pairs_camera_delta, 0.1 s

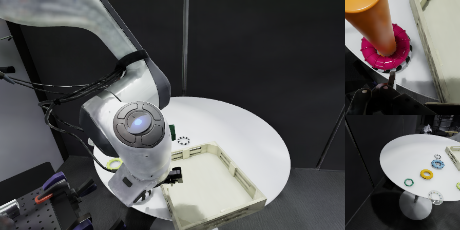R -49 200 527, -1 55 83, 100 -5 4, 88. Camera 536, 0 -87 -49

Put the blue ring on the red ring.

position x=+37 y=-31 z=+12 rotation rx=-1.6 ry=+0.7 rz=+1.2
